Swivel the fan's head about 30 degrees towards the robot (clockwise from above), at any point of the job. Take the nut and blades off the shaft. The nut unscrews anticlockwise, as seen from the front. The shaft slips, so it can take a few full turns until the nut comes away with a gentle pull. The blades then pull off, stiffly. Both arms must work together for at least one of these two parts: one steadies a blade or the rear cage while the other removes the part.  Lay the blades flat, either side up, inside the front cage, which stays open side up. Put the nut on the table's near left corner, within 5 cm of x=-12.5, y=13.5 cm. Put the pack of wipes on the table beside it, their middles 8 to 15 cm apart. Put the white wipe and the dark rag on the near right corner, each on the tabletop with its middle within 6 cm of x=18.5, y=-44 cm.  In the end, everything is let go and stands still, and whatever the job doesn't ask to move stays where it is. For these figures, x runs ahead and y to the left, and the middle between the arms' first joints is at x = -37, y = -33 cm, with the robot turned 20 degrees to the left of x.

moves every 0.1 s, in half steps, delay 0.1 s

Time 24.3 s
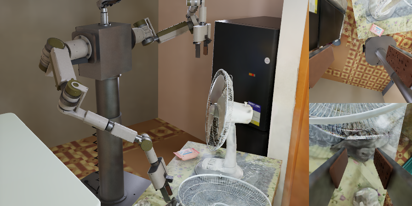C520 R518747603537593491478499403033 L567613764503600500443501418084

R511526495501498502495
R512524497500498500500
R512524497500496500500
R511526498
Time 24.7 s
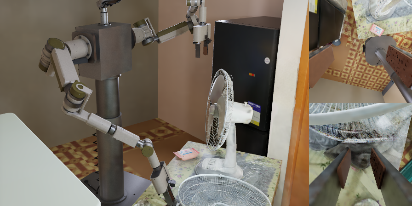C520 R520752602537593492480499402030 L567613764503600500443501418084

R506514498
R503508501
R503508498
R493506507500494500500
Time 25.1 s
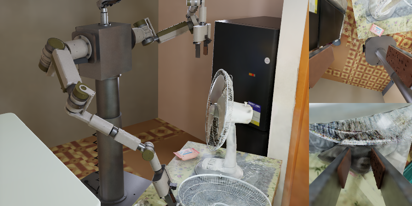C520 R521754602537593492480500402030 L567613764503600500443501418084

R481502515500488500500
R477502516500488500500
R476502514500488500500
R474502515500488500500
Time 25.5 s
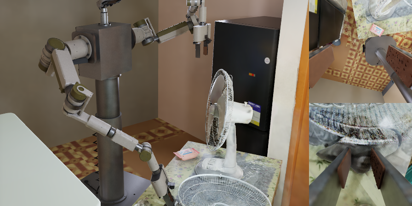C520 R517754605538592495490499400030 L567613764503600500443501418084

R482502509500492500500
R483500511499492503500
R478500514499488503500
R477500516500488500500
